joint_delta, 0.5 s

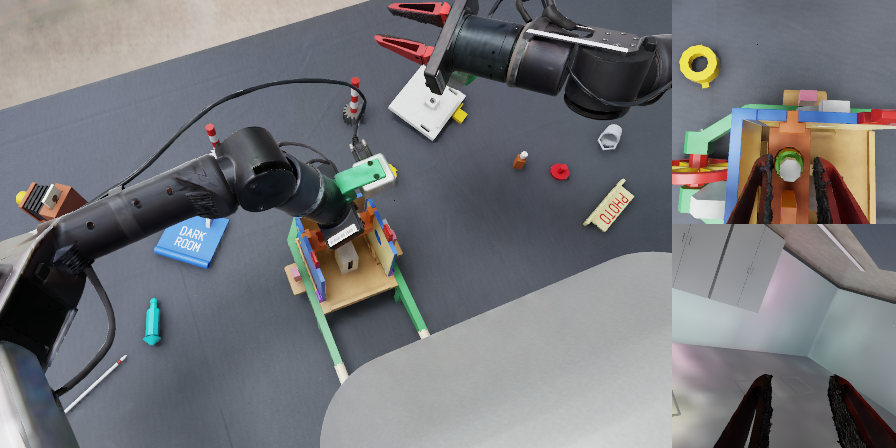R joints 41 123 -49 -73 -40 -128, 533 -151 384, 79 58 -20, -61 70 -38, 28. L joints -33 164 -80 5 59 7, 418 -58 170, -2 -49 -87, -100 3 1, 21. Camera 169 79 783, 37 -16 -91, -40 -92 0

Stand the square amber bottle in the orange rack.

R488473442669400739505 L460467526471501499501
